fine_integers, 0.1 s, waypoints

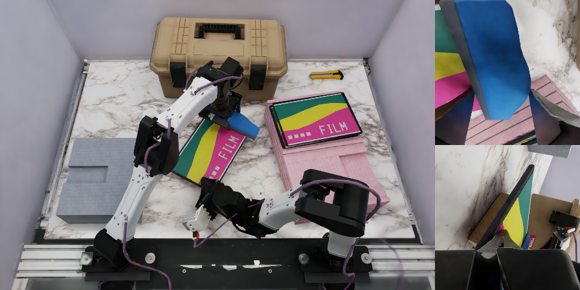R 214 68 61, 53 72 -45, 27 37 89, 0. L 443 -20 75, 22 -8 -97, 86 -46 23, 66. Camera -156 25 960, 49 0 -87, 0 -100 0
21426,6795,6126,7581,23118,14159,0,44251,-1982,7481,25252,15223,2147,6562

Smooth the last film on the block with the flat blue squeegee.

21417,6809,6123,7576,23124,14168,12,46354,-1945,6890,24464,16059,2732,4790
